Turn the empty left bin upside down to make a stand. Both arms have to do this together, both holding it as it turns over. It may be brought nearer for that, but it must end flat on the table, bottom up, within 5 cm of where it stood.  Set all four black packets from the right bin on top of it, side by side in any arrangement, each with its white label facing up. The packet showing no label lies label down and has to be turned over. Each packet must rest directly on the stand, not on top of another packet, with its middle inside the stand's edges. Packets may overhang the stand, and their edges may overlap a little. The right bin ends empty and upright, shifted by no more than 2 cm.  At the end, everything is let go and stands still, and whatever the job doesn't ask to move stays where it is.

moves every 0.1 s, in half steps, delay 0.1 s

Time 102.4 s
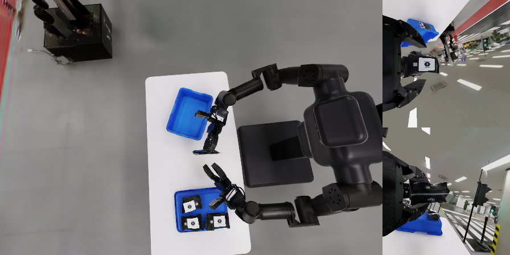C576 R519749280471486405466594497066e607734379 L516748271439481577534406503098e632742216

hold
L487496515
L477492528
L465486546
L459486552
L462482551e463496512
L464484543e465494504
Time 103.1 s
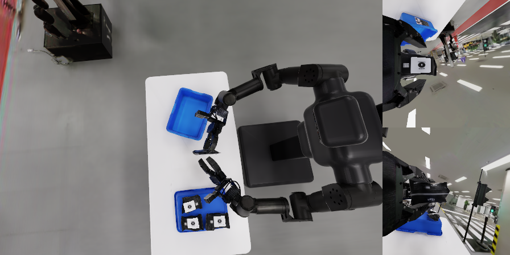C576 R519749280471486405466594497066e607734379 L508745281438480576534406503098e627742220

L482494526500500500460
L495496511502500501460
L501500502500500500460
L501500502500500500460
R503500497 L501500502500500500460
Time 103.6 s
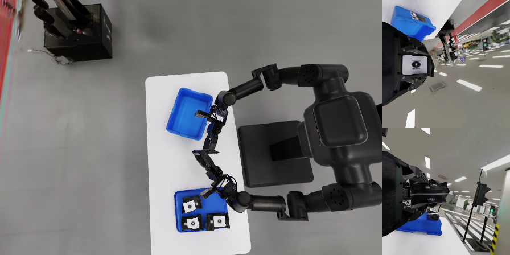C576 R519749281470486406466594497066e607734379 L505744284438480576534406503061e623741221

R505500497 L501500502500500500460
R505500497 L501500502500500500460
R503500497 L501500502500500500460
R503502497500500500526
R503502497500500500526
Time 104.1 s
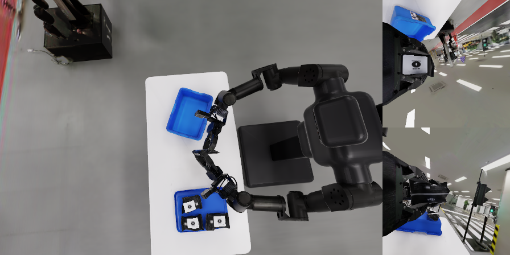C576 R519748280470486405466594497068e607734379 L505744284438480576534406503061e624741221

R502502499500500500522
R499502504500502500509
R497502503
R497500503
R497500503
